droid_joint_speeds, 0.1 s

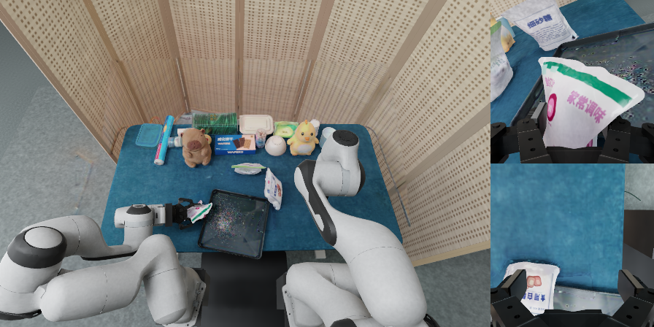R joints 0 -41 0 -154 -1 111 45, 319 -254 298, -4 -1 -100, -100 -1 4, 85. L joints -66 -41 114 -165 -33 141 127, 291 212 78, 24 -89 -38, -93 -10 -35, 50. Camera -84 18 1201, 49 0 -87, 3 -100 2

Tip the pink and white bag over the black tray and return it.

[0.00, 0.00, 0.00, 0.00, 0.00, 0.00, 0.00, 0.00, 0.01, 0.02, 0.01, 0.01, -0.01, -0.04, 0.02, 0.00]
